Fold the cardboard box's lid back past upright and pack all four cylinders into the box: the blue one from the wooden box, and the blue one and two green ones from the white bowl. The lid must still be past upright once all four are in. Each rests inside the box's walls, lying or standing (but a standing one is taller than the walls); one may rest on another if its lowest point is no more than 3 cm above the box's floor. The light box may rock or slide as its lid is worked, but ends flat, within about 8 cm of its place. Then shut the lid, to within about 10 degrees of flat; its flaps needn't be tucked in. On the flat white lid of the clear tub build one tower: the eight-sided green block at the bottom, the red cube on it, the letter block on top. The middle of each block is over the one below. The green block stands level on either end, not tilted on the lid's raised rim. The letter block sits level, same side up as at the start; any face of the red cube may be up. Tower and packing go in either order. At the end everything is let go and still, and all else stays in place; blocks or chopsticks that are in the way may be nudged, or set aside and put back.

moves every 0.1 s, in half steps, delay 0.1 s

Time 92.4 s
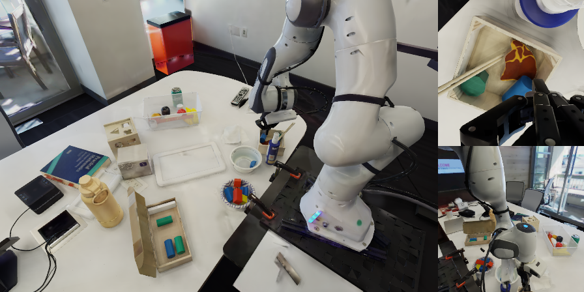C546 R560699463501600503403502474000e568538405

R596510569493522503500
R575514552495510503500
R541514531495502503500
R515512515495498503500
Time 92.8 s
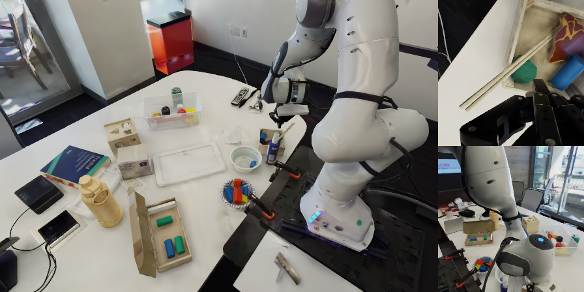C546 R580698475502600502400502492000e576541409

R499508506495496503500
R493504505495494503500
R493502503495494503500
R493502505495494503500
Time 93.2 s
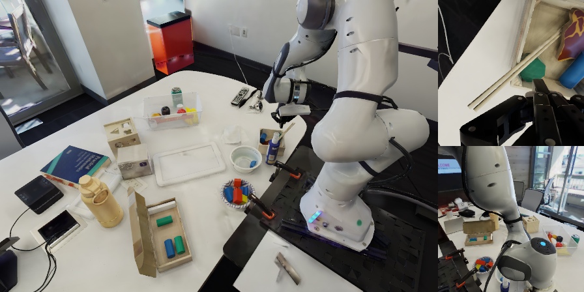C546 R581699476502600502400502493000e577542410

R495502503495496503500
R497502504
hold
hold
